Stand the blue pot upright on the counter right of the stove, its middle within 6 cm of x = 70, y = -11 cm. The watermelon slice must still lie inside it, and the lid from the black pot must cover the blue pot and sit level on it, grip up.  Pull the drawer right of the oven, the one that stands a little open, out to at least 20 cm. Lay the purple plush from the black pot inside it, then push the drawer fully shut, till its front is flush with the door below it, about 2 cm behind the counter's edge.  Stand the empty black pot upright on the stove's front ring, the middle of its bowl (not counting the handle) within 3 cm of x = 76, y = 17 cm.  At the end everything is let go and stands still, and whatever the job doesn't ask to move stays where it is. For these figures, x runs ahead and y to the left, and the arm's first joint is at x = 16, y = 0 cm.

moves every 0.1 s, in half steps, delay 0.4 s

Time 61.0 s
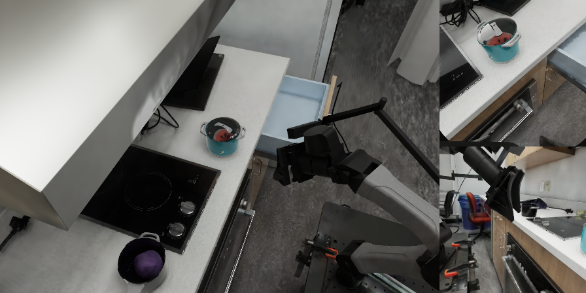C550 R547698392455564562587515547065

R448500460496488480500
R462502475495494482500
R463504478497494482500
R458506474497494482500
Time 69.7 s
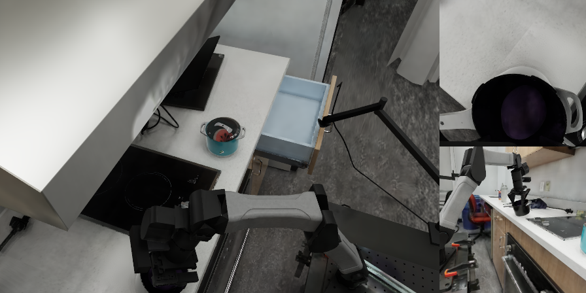C550 R476703326456589489474499597066

R496524505504532489500
R499516504505526491500
R503510505506520496500
R507506504506514496500
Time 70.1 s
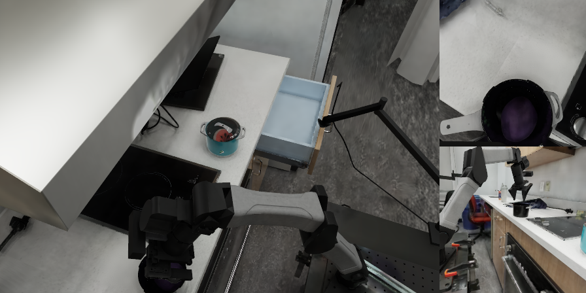C550 R474697326451587494487500599073

R506504506505510497500
R506504506505508497500
R504504506505506497500
R505504504505506497500
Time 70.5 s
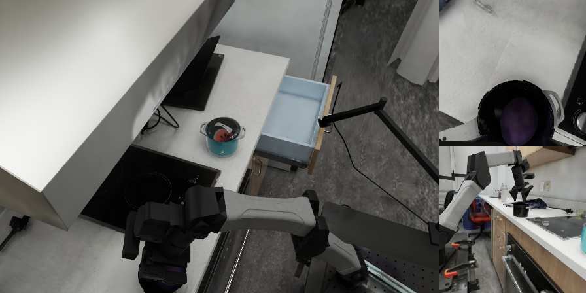C550 R473699326454589497496501600073

R504504501
hold
hold
hold
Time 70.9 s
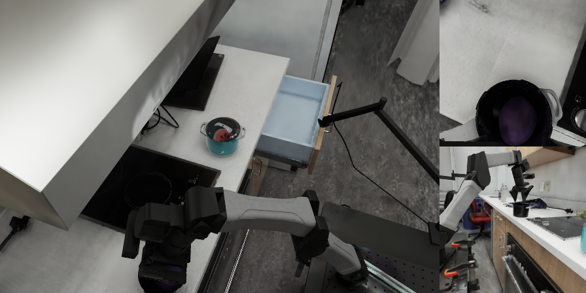C550 R474699327454589500499500600073

hold
hold
R490502497499498504500
R481504494499498508500
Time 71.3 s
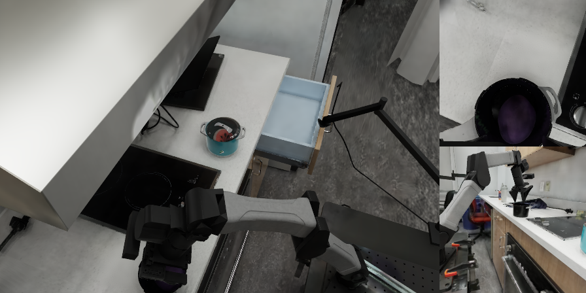C550 R474699327455589502500498600073

R477514495499498504500
R473520493
R468522494499498504500
R466528495
R466532495499498502500
R464530495
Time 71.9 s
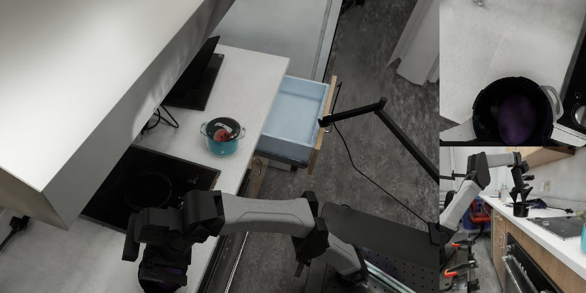C550 R474702327456590502500498600073

R464524495498498506500
R461516496498498508500
R458520495498498508500
R458526495496498505500
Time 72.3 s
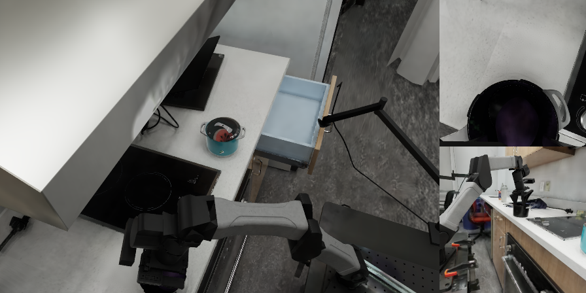C550 R473706326460591502500498600073

R464530495
R468524496
R484520497497498501500
R490522497
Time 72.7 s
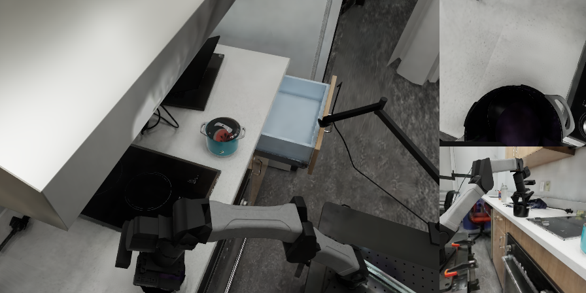C550 R470708326459591503501497600072

R494524498496498499500
R499528497
R505530497
R509534497
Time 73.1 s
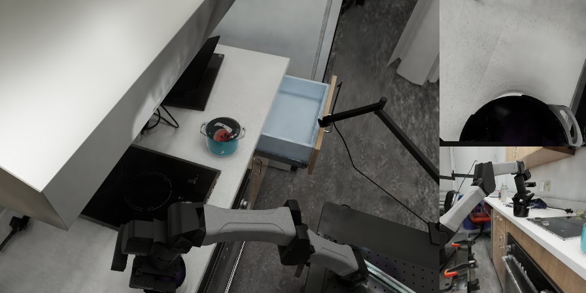C550 R468711326459591503501497600071

R509534497498498493495
R511534497497498491495
R511534497497498489493
R507526498498498493493
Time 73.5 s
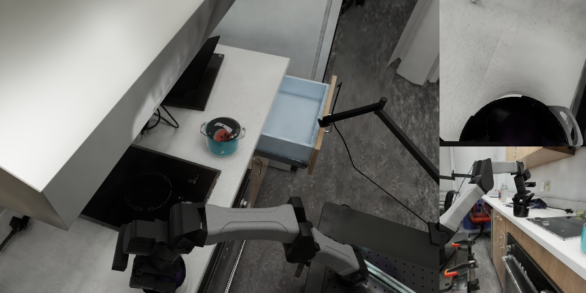C550 R468711326457590503501497600071

R508526496498498493495
R507524498498498493493
R505518497497498495493
R505518497497498495495
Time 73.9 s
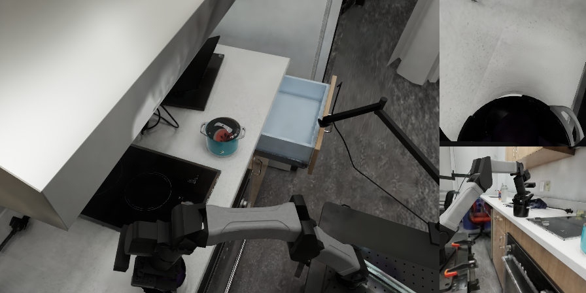C550 R468712326457590503501497600061

R505516497497498495493
R505516497497498495495
R505516497497498495495
R504516499497498495507
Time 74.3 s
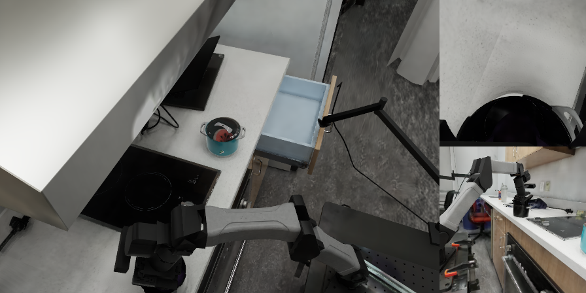C550 R468713326458591503501497600054

R504516499
R504516499
R504516499
R504516499
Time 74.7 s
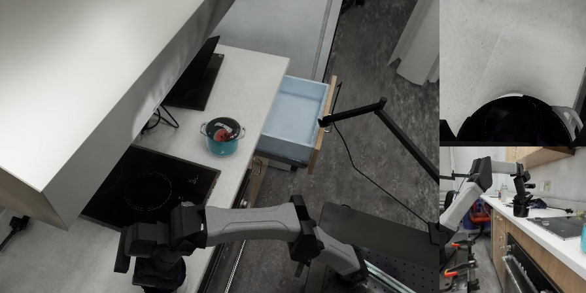C550 R468713326458591503501497600053

R504516499
R504516499
R504516499
R509486499497498501500
R511456499497498510500
R517418499496498520500
R519380500495498528500
R516344501494498538500
R509358499495498536500
R511344499493498540500
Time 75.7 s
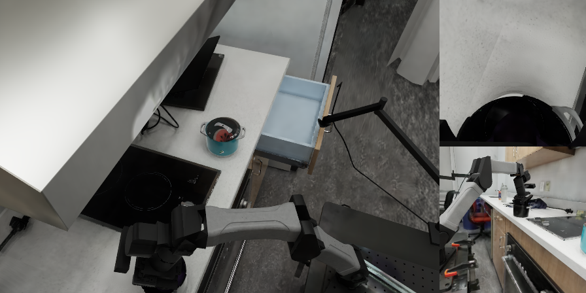C550 R469713326458591503501497600053

R524344523493504540500
R538342546495510541500
R536364539495508534500
R540400559498514527500
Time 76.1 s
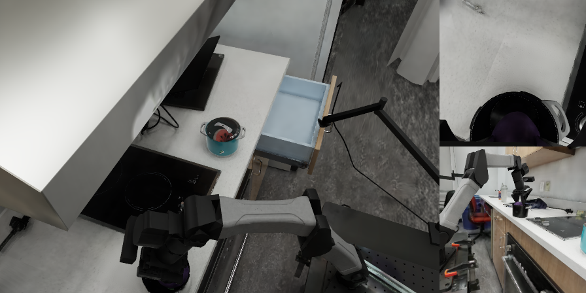C550 R471703326451587502501498600053

R538440571499518516500
R541466582499522510500
R524460569500520515500
R523448571500520521500
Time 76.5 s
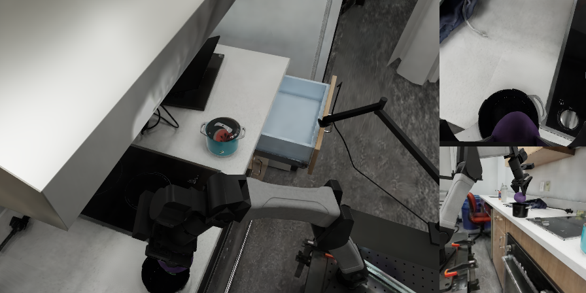C550 R475687330440580503504500600053

R525436571500522525500
R532436584502524526500
R523434573502522526500
R521438572504522527500
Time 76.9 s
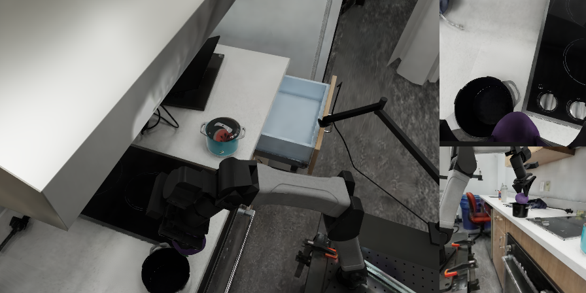C550 R482689341445583508513499599053

R522444574505522525500
R531450586506524521500
R522446574505522523500
R522444574507522523500
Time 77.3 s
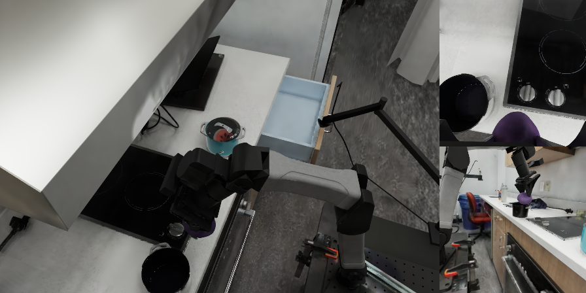C550 R488688352445582514524500597053

R527444574510520522500
R533446586510524522500
R527446574510520522500
R527448574510520520500
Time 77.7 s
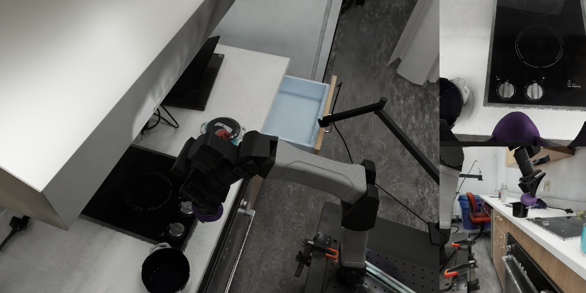C550 R493688363447582520534500594053

R528448576510520520500
R534450589513524519500
R530450575513520519500
R529448572513518519500
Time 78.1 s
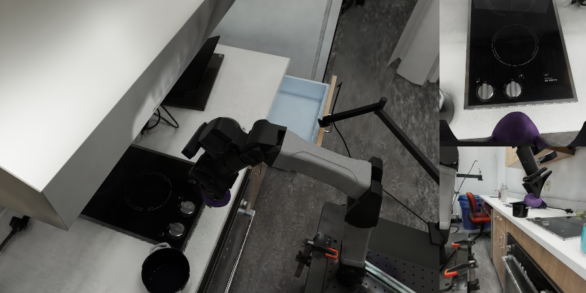C550 R498687373449582526545500589053

R530446575515518519500
R537446588515520519500
R530446575515516518500
R529450572515516518500
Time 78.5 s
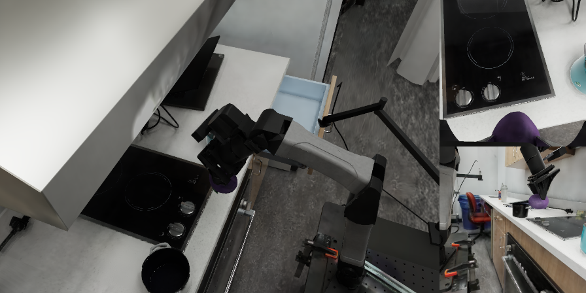C550 R504688384453582532555500583053

R527452572515516518500
R532454584516520516500
R528454576516518516500
R526458576517518514500
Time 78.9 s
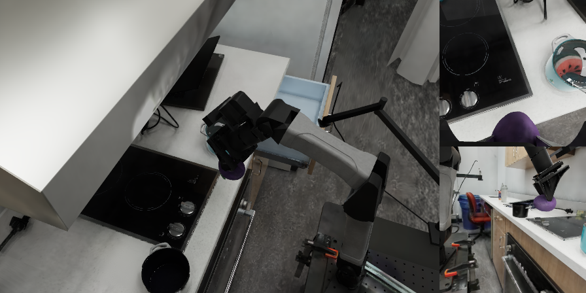C550 R510688395457582538565499576053

R525464579517520514500
R533468595517524514500
R525470586515520511500
R525476586515522511500
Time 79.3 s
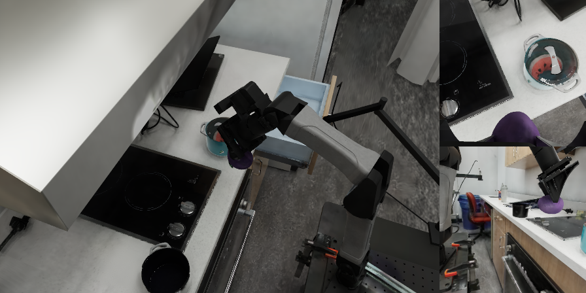C550 R517687405461581542573499569053

R527478586516524509500
R534476595518530510500
R529472587518526510500
R531474588520528511500
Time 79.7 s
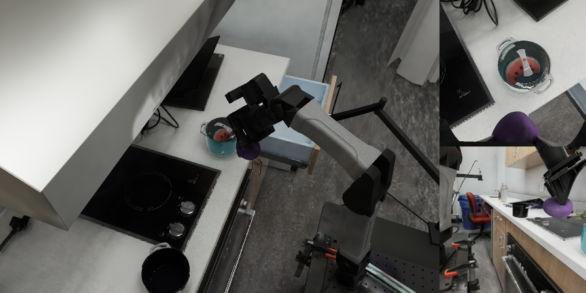C550 R523688414465581547580499560053

R533474588519530512500
R542478598519534512500
R534478584520530511500
R536484585518530508500
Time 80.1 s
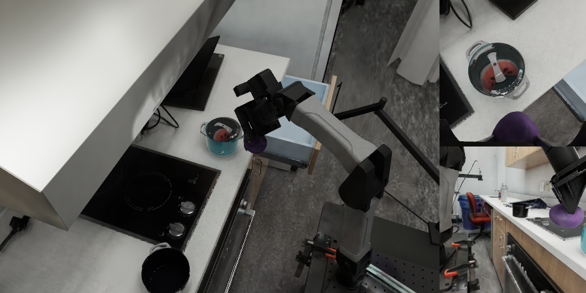C550 R529692423472582550586498551053

R536486585518532508500
R546492593518536508500
R556496600518542508500
R557496603519542506500
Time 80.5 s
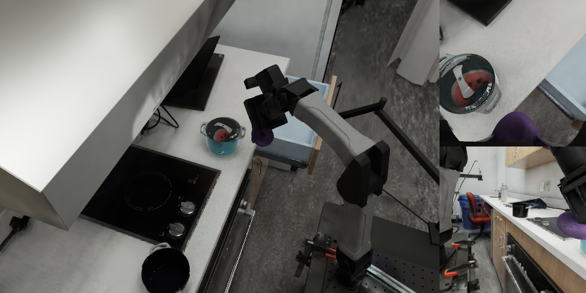C550 R536694432479581555592498538053

R554492599521542507500
R552490601521540507500
R554486601523540507500
R557484604523542507500
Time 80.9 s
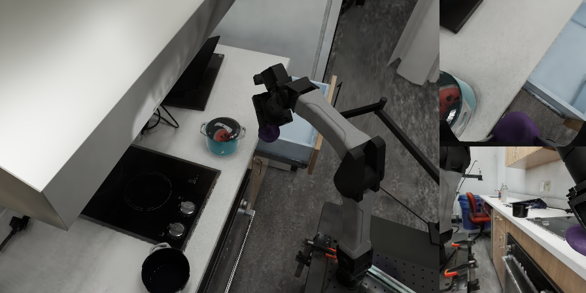C550 R544700441489581557597497523053

R557488603523540505500
R556494600522538505500
R555500596520538504500
R541488576520528504500
